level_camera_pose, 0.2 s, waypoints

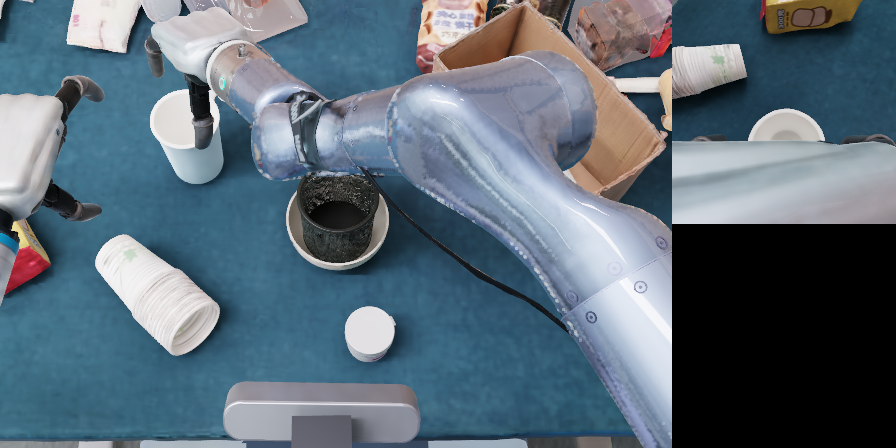R -168 720 477, -43 86 -26, -51 1 86, 96, tips -19 73 135, -29 159 142, -34 76 91, -46 75 79, -60 76 58. L -231 645 371, 48 79 38, 4 -45 89, 96, tips 7 72 135, 17 159 137, 25 79 87, 42 76 78, 55 79 64. Camera 859, 1 91 42, 100 -1 0
R458680369457586474449501586096t500500500i500500500m500500500r500500500l500500500 L442661343548579538504455589096t500500500i500500500m500500500r500500500l500500500

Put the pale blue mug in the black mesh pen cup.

R458682369457586474449501586103i500499500 L442661343548579538504455589103
